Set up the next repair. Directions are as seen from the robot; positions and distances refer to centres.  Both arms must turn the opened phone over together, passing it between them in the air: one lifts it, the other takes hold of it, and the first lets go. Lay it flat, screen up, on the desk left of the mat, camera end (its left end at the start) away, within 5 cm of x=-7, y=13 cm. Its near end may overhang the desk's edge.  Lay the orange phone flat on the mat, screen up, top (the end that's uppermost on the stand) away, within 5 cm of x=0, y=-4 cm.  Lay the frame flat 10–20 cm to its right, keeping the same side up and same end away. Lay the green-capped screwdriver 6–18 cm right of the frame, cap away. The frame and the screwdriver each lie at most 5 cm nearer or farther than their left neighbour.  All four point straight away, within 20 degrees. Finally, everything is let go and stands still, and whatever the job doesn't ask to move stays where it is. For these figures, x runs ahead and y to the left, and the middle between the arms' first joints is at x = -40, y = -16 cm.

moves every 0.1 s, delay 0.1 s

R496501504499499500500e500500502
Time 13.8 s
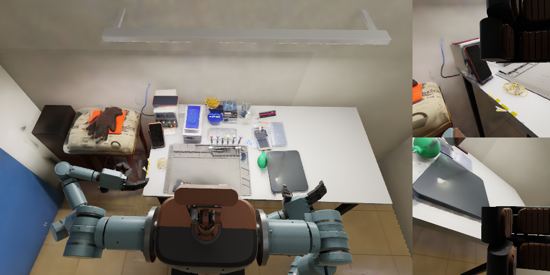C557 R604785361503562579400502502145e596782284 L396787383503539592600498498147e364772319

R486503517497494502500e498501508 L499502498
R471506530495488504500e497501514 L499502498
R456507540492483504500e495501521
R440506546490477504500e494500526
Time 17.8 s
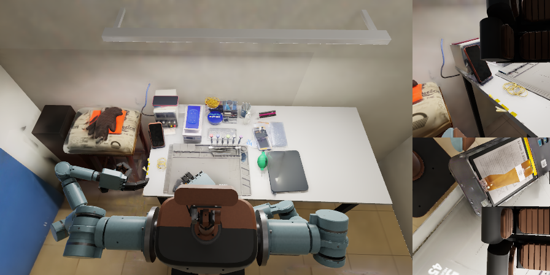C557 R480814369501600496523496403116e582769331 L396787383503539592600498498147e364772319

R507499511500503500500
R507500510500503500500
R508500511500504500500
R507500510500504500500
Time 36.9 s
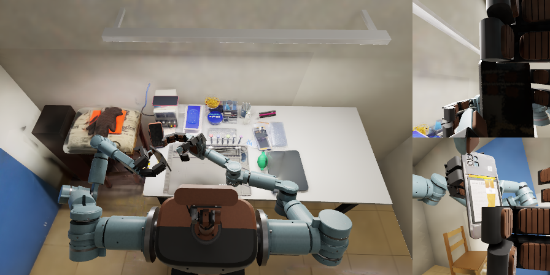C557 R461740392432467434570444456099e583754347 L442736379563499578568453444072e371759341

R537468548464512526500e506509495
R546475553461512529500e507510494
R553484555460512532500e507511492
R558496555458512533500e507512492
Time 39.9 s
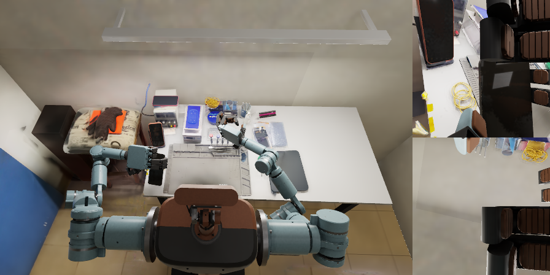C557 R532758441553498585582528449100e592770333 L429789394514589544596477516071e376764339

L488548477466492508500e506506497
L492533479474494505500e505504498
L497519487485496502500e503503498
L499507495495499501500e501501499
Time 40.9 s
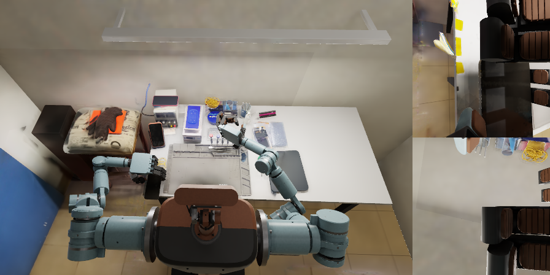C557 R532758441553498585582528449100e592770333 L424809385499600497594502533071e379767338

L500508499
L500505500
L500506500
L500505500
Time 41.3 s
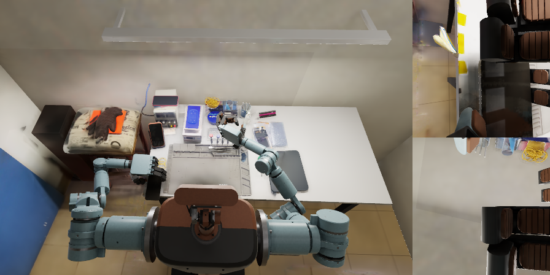C557 R532758441553498585582528449100e592770333 L424813385499600497594502534071e379766339

L500504500
L500502500
L500501500
L500501500500500500532
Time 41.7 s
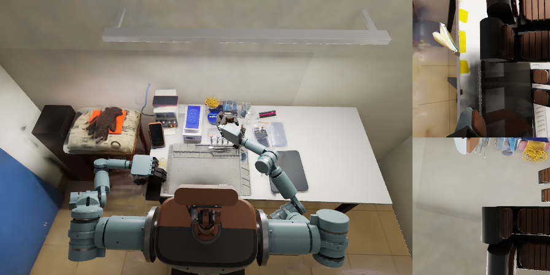C557 R532758441553498585582528449100e592770333 L424814385499600497594502534071e379765340

L500500500500500500532
L500500500500500500513
hold
hold
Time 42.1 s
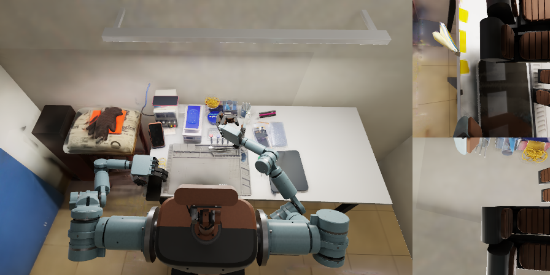C557 R532758441553498585582528449100e592770333 L424814385499600497594502534088e379765340

hold
L500494500500500500509
L500489500500500500509
L500489500501500500510
L500489500501500500507
L500488500500500500509
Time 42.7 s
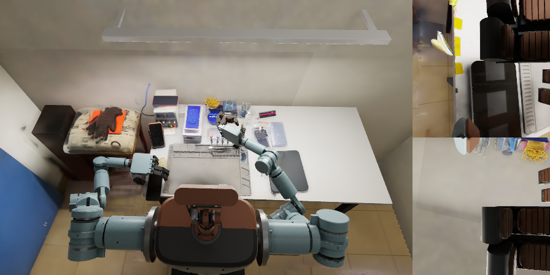C557 R532758441553498585582528449100e592770333 L424810385499600497594502533098e379766339

L500488500500500500508
L499494500501500500505
hold
hold
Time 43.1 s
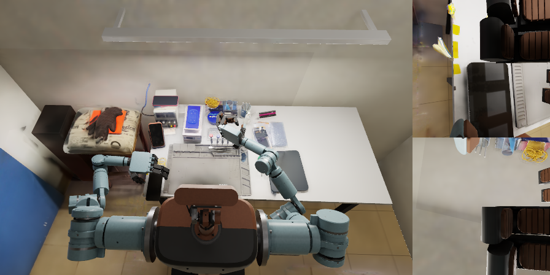C557 R532758441553498585582528449100e592770333 L424806385499600497594502533106e378767337

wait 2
L500500502502500500500e500500501
L501499509507500500500e500499502
L501498517513500500500e501497504
L501496524518500500500e501497505
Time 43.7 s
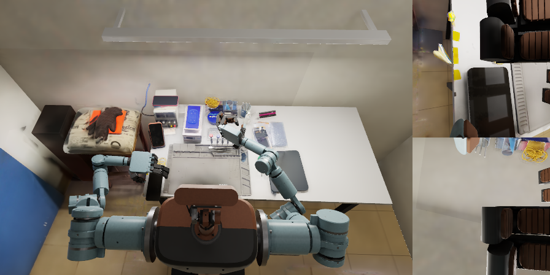C557 R532758441553498585582528449100e592770333 L424806387499600505594499533106e378767337

L501493529522500500500e501496506
L501490531524501501500e501495506
L501488533525501501500e501495506
L500485532525500501500e501495506
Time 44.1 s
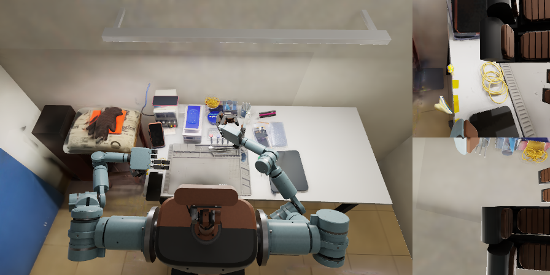C557 R532758441553498585582528449100e592770333 L425803399500594535594489531106e379766339

L500485528522500501500e501497504
L501486524519500501500e501496505
L501488518514500501500e500497503
L500493510508500500500e500498502
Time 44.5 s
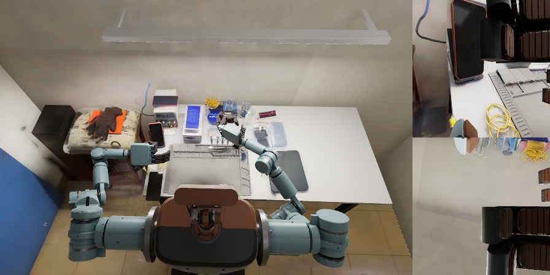C557 R532758441553498585582528449100e592770333 L425796412499574567595479524106e379764341

L500497503e500499501
hold
hold
hold
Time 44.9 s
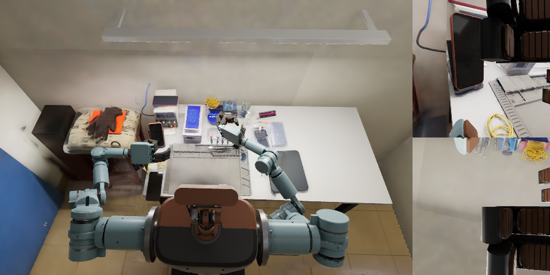C557 R532758441553498585582528449100e592770333 L425795414499570571595477523106e379764342

hold
L500500502502500501500e500500500
L500499508507499501500e500500500
L500498516512498502500e501500500
L500497521516498503500e502500501
L500495525520497504500e502500501
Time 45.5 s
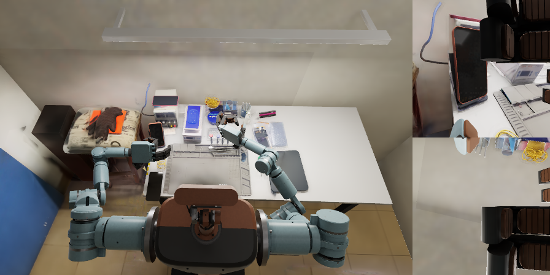C557 R532758441553498585582528449100e592770333 L425794420496559581595476522106e379764342

L499493526522497505500e502501499
L499492524523497506500e502501500
L499491523522497506500e502501499
L499491519520498506500e503500501
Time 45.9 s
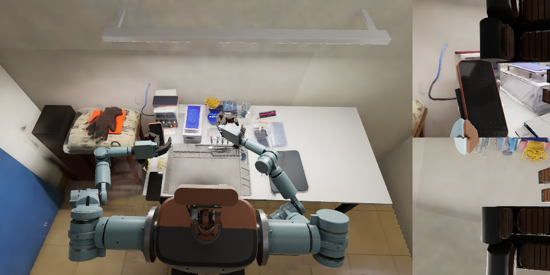C557 R532758441553498585582528449100e592770333 L425790431489526596595476518106e380764342

L499492516517498505500e502500501
L499494511512499504500e501500500
L500496506507499503500e501500500
L500498502e500501499
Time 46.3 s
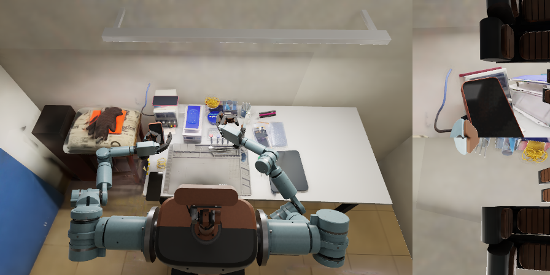C557 R532758441553498585582528449100e592770333 L425787438485502599597479515106e381764342

hold
hold
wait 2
L498502499e500499501
L494505499499500500500e498499500
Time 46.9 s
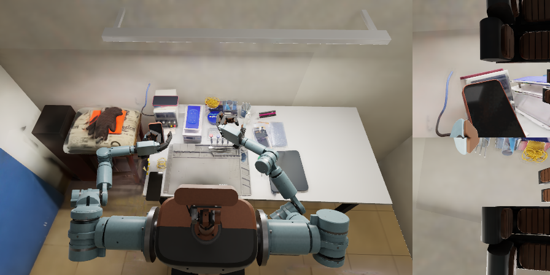C557 R532758441553498585582528449100e592770333 L425786438485500599597479515106e381764342

L494505499e498499500
L497502500e499500499
hold
hold
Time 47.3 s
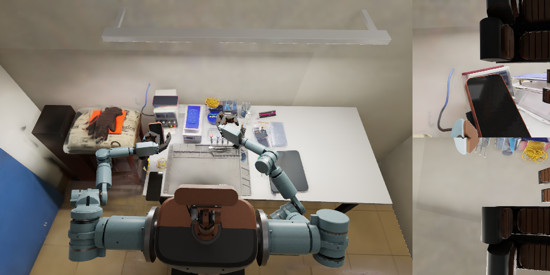C557 R532758441553498585582528449100e592770333 L423788438485501599596479515106e381764342

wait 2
L499502505
L498504510
L497504512499499500494
L497505512499499500494
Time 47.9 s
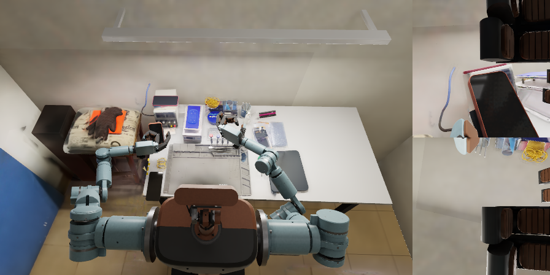C557 R532758441553498585582528449100e592770333 L422789440484501599597479516106e381762345

L498503509500500500495
L499502507
L499501505
L499500504
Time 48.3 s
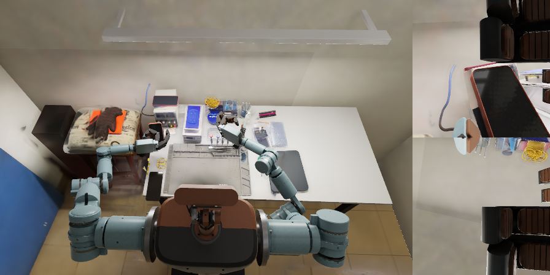C557 R532758441553498585582528449100e592770333 L421791444484501599597480516100e383755351

L500501502
L500500502
L500500501500500500460
L500499501499500500460e500504497
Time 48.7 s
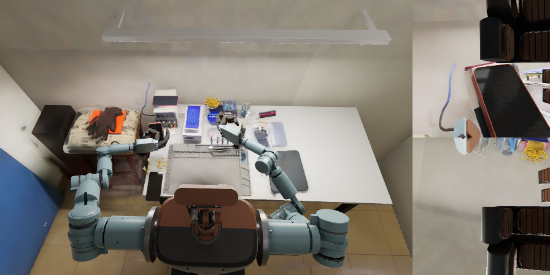C557 R532758441553498585582528449100e592770333 L421792445484501599597480516083e384751354

hold
hold
hold
hold
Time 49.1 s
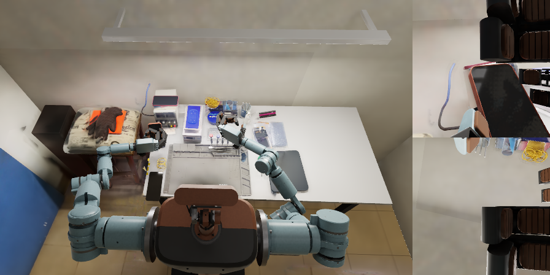C557 R532758441553498585582528449100e592770333 L421792445484502599597480516062e384751354

hold
L500496500
L500492501
L500491501
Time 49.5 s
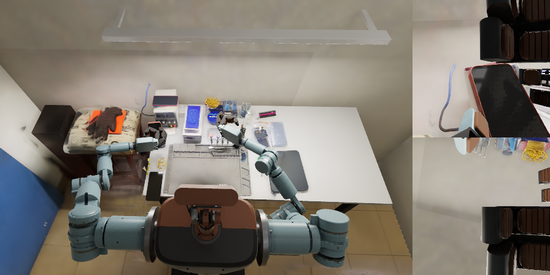C557 R532758441553498585582528449100e592770333 L421791445484503599597480516062e384752354

L500491501
L500491499
L500490497e491509488
L501490496e490509488
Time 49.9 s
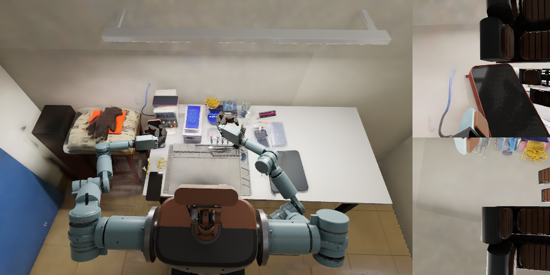C557 R532758441553498585582528449100e592770333 L422786446484502599597480516062e384755352

L502493494
L500490496
L500490496
L500489496
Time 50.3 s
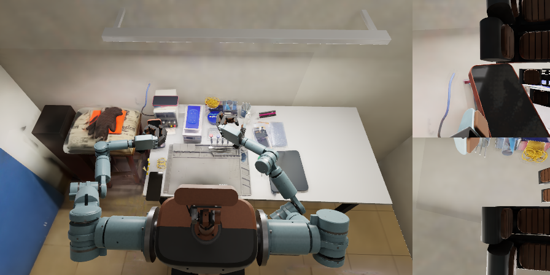C557 R532758441553498585582528449100e592770333 L423782443485503599597480515062e381758348

L500490496
L500495498
hold
hold
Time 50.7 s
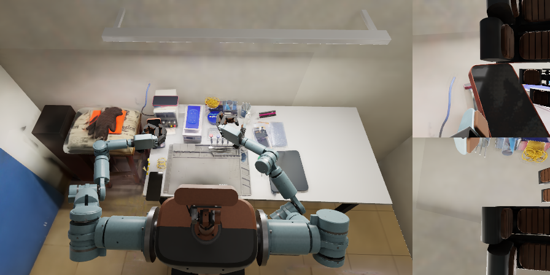C557 R532758441553498585582528449100e592770333 L423778442485502599597480515062e379760346

hold
L500501499499499500500e500502499
L505505496495500499500e502503498
L511509492490501497500e504504498
L515511488487500496500e505506497
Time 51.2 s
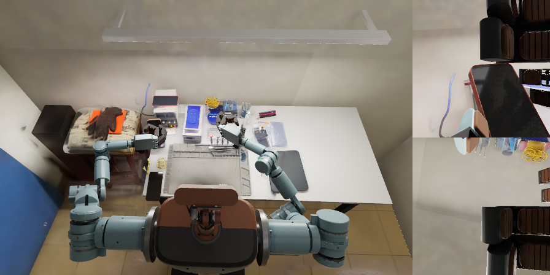C557 R532758441553498585582528449100e592770333 L424780441484509598596479517062e380761345

L518513484484500495500e506508495
L520514481482501494500e507507496
L521513480482501495500e508507495
L521512478482501495500e508507495
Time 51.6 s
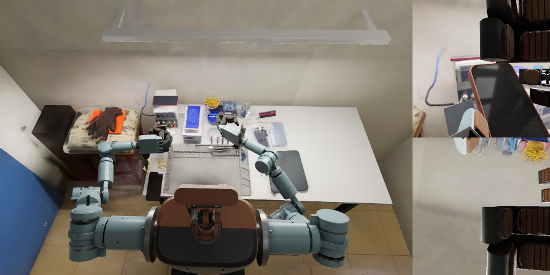C557 R532758441553498585582528449100e592770333 L432785433486536592595478523062e382763343

L519510479483501496500e507507495
L516508482485501497500e506505496
L512505486489500497500e505504497
L507503492494500498500e503503497
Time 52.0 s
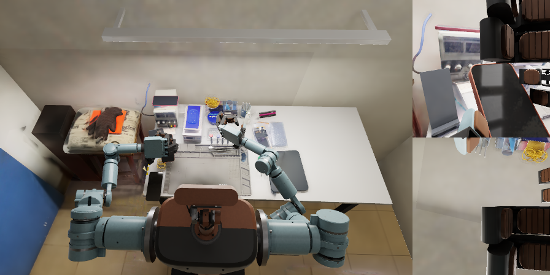C557 R532758441553498585582528449100e592770333 L440790424490559580594479527062e385766341

L502501497e501501499
hold
hold
hold
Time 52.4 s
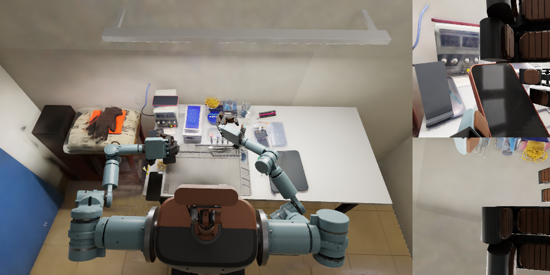C557 R532758441553498585582528449100e592770333 L441790422491562578594479528062e386767340

hold
L508506494496501500500e503502499
L527520476486504499500e511506496
L545532456477506498500e518510492
L553534445473508499500e522511489
L547527446476508500500e520509491
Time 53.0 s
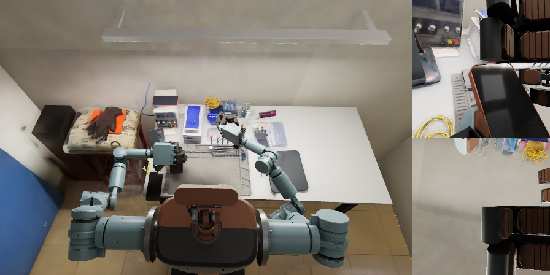C557 R532758441553498585582528449100e592770333 L454800408497580560595485526062e391769339

L530515465485505500500e513506493
L512505486495502500500e505502497
L502500498
hold
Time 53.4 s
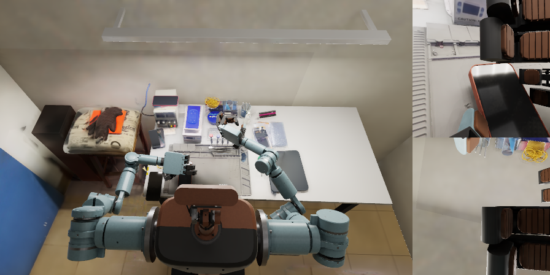C557 R532758441553498585582528449100e592770333 L465806396499590544597490522062e396771336

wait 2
L500504500
L500508500
L500509500
L500505500
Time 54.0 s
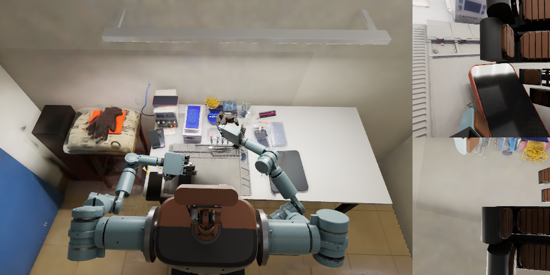C557 R532758441553498585582528449100e592770333 L464808396499590544597490523062e396771336

L500504500
L500506500
L500504500
L500502500
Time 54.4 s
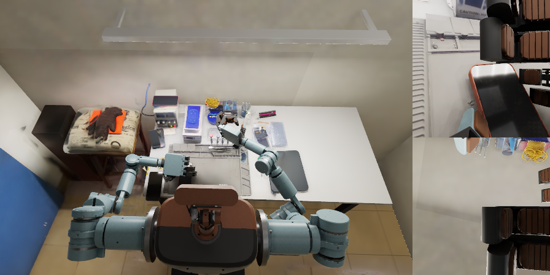C557 R532758441553498585582528449100e592770333 L464811396499590544597490523062e396771336

L500503500
L500502500
hold
L500501500500500500532
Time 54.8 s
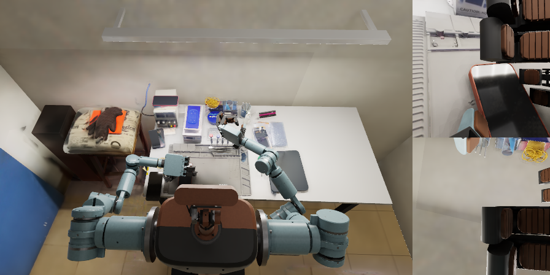C557 R532758441553498585582528449100e592770333 L464812396499590544597490523062e397771336

L500501500500500500532
L500500500500500500512
hold
hold
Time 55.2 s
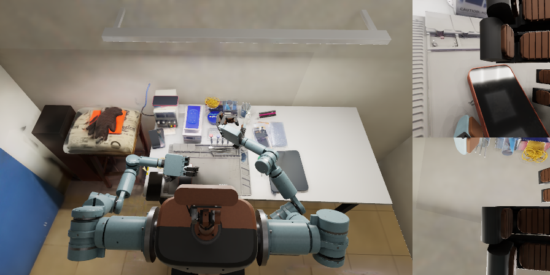C557 R532758441553498585582528449100e592770333 L464812396499590544597490523086e397771336

hold
L500494500
L500489500
L500488500
L500488500
L500493500
